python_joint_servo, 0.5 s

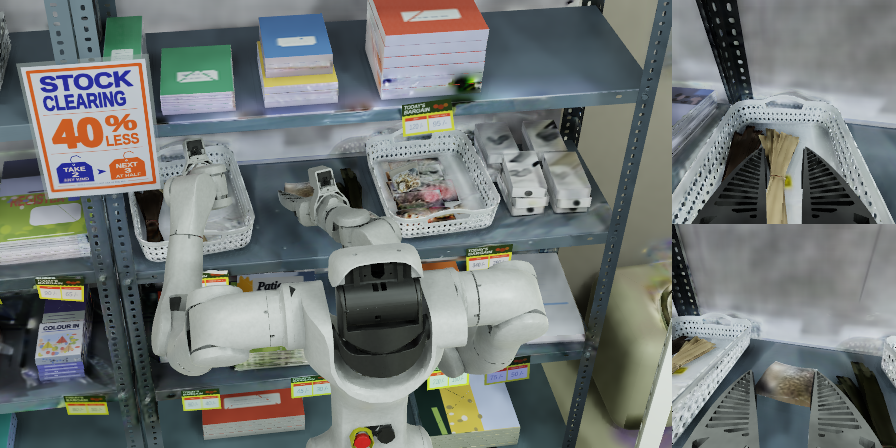R joints -63 0 -26 -97 17 -45 -19, 513 30 73, 91 23 -35, 25 -97 0, 78. L joints 52 15 7 -98 -52 67 46, 535 272 107, 82 14 -56, 17 -99 0, 48. Base. Camera -1324 209 1451, 77 -11 -62, -14 -99 0
right.servo_j([-1.108, 0.006, -0.453, -1.688, 0.294, -0.790, -0.326])
right.gripper.move(0.078)
left.servo_j([0.900, 0.265, 0.119, -1.708, -0.903, 1.175, 0.804])
left.gripper.move(0.048)
base.move(0.000, 0.000, 0.000)

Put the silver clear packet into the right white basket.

right.servo_j([-1.038, -0.104, -0.221, -1.863, 0.406, -1.142, -0.270])
right.gripper.move(0.072)
left.gripper.move(0.050)
